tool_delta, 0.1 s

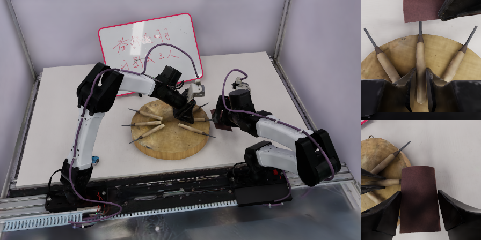R 158 946 1006, -23 48 85, 94 32 7, 66. L 45 977 1030, 77 63 4, 7 -1 -100, 15. Camera 1041, 0 69 72, 100 0 0

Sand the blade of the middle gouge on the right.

R500496503502501500480 L473513505497491495485
